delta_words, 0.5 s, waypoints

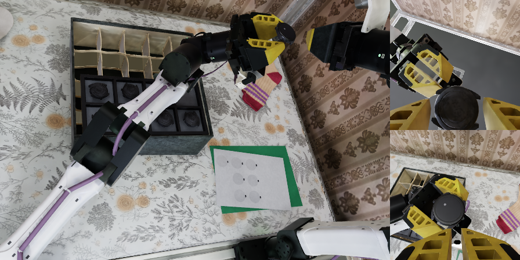R 335 293 382, -37 63 68, 89 4 45, 6. L 304 343 414, 68 -72 -17, 23 -2 97, 41. Camera 723, 33 82 46, 93 -38 0

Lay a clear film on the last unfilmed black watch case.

R left 19 down 5 away 27 tipaway 2 ccw 2 tipleft 1 close 6 L up 1 near 1 tipaway 0 close 15
